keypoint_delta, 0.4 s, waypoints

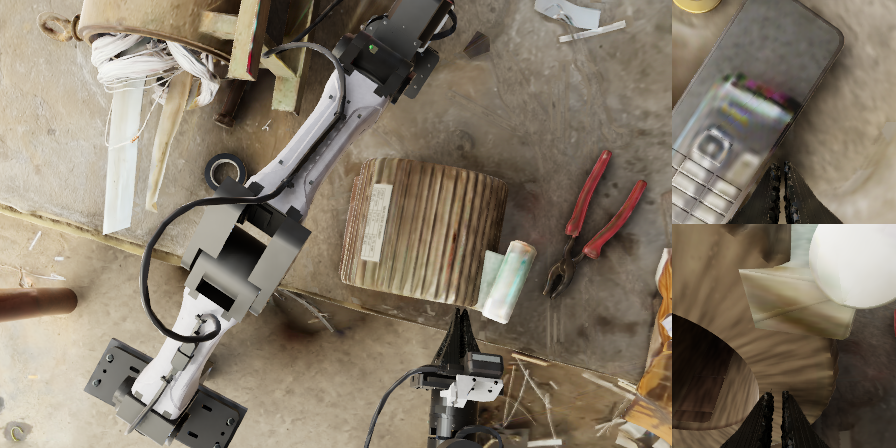R 173 857 -90, 12 24 96, 99 2 -13, 8. L 113 954 271, 23 91 34, 84 -1 -54, 5. Camera 967, 2 100 3, 100 -2 0

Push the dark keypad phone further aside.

R500500500496499501505500499 L492507510497500501488499504
